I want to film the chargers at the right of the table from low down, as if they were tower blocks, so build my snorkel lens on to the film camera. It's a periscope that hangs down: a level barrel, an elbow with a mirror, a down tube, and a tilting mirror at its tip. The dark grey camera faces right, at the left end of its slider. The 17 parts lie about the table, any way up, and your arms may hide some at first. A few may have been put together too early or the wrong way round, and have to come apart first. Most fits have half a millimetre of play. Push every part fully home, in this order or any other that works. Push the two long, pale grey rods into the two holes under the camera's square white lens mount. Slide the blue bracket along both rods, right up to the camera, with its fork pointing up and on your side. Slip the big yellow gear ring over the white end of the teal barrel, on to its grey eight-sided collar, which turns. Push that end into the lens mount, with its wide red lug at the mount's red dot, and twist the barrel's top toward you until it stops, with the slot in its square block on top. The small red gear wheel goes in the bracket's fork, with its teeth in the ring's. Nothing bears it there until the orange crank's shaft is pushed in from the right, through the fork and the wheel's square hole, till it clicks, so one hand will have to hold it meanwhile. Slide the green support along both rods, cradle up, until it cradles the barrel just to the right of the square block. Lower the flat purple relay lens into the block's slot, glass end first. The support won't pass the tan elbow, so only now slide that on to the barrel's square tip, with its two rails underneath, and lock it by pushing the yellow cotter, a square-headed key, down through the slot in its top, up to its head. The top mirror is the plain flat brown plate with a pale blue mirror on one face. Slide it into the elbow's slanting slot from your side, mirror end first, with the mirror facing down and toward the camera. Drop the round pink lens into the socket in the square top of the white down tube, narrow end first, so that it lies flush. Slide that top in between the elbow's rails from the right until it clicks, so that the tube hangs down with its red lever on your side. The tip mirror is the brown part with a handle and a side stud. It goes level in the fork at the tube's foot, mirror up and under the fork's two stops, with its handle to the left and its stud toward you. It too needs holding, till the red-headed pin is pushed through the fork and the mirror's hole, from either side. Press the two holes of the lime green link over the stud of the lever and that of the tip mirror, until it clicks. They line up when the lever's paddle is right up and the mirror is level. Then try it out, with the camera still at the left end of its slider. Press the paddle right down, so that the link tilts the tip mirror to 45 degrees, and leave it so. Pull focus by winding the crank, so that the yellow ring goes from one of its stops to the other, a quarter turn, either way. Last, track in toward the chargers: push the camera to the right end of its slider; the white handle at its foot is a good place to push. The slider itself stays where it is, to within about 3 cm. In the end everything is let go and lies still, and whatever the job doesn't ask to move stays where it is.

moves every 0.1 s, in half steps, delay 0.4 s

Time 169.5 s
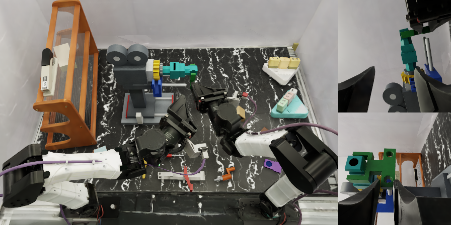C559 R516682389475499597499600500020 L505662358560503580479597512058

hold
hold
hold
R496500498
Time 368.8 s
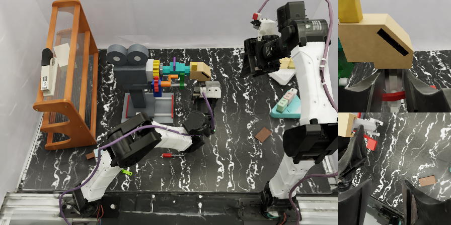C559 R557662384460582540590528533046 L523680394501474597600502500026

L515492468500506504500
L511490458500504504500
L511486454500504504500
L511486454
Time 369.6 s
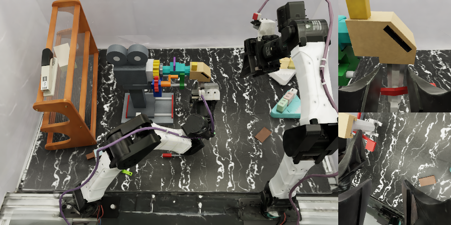C559 R557662384460582540590528533046 L522679390498475597600499502034

L522496465501510512500
L523494471501510512500
L524498477501508512500
L524498483501508512500
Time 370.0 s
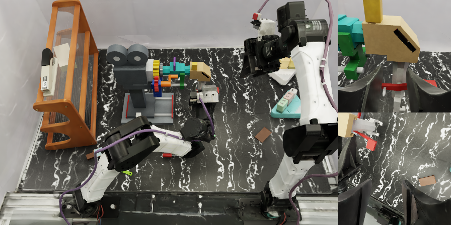C559 R557662384460582540590528533046 L520677387495475597600497504034

L524502485501508512500
L526502485501510512500
L528502485501510512500
L527502487501510512500
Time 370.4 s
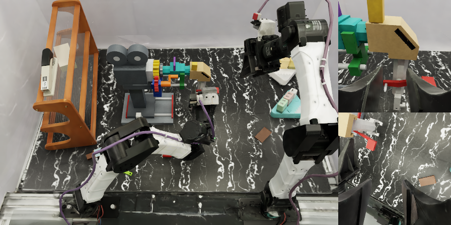C559 R557662384460582540590528533046 L520677385495475597600497504034

L521502492501508510500
L514502498503506508500
L508500503503504506500
L504500504
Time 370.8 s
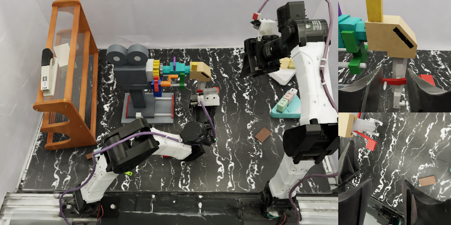C559 R557662384460582540590528533046 L521677383496475597600498504034

L502502502
L500504502
L498504502
L498504502
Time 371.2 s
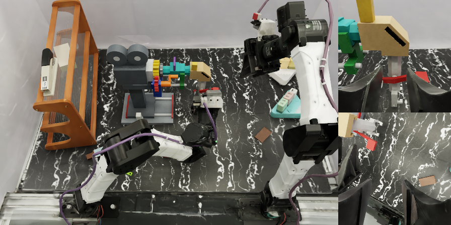C559 R557662384460582540590528533046 L523676383500474597600501501034

L498504502
L498504502
L498504502
L498504502
L498504502
L500504500
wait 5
L492474503500500502500
L484446504500500504500
L482428502501500506500
L474400501501500506500
L468382502503500506500
L472400503503500508500
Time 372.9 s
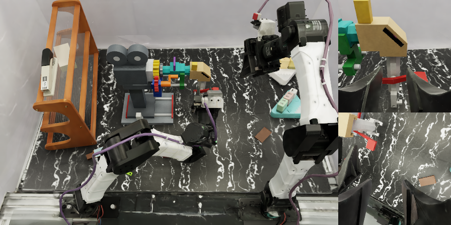C559 R557662384460582540590528533046 L524676383501474597600503500034

L474404505501500512500
L477408507502502514500
L481416506501502512500
L474398505503502510500
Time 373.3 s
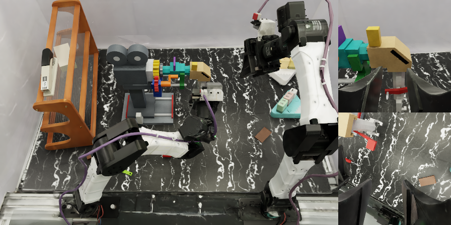C559 R557662384460582540590528533046 L521665382501474597600504500034

L470386503503502510500
L468388502503502512500
L462384502503502512500
L458386503504500514500
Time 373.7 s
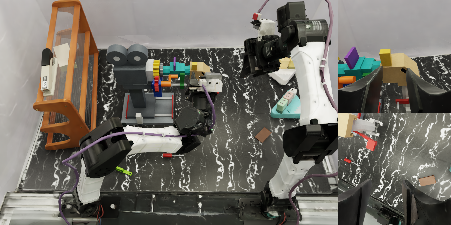C559 R557662384460582540590528533046 L518656383502475597600510501034

L456390503502500516500
R478506482504494502500 L450392504502500520500
R454512465508490501500 L444396502500502522500
R434516449512484501500 L440398503501502524500
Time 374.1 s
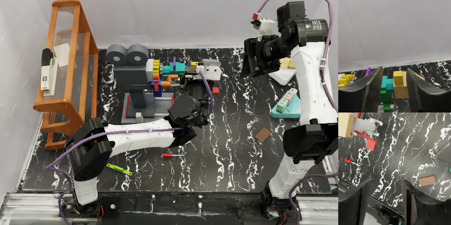C559 R557662384460582540590528533046 L514643384503474596599514501034

R424504448521482504510 L432424504501502526500
R429502460527486503510 L426452504501502530500
R434510467525488503507 L422478505502502532500
R454510485518494502500 L442496503499502528500
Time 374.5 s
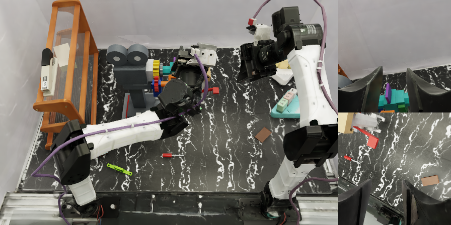C559 R553667381458583537589529536046 L507630385504474596597522502034

R455514491516494502500 L470504499498504520500
R451520489517494504500 L494504497499504512500
R439532477516488502500 L500506496499504510500
R452518481516492502500 L496504496499502506500
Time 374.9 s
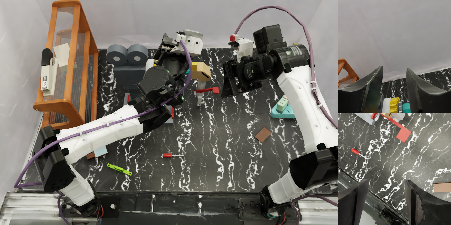C559 R541669370452579537583528549055 L496622386506473596594533503034

R452514487519492504500 L494500497
R451518491519492506500 L491498495
R440532483519488504500 L491496495
R450522488515490504500 L492492497
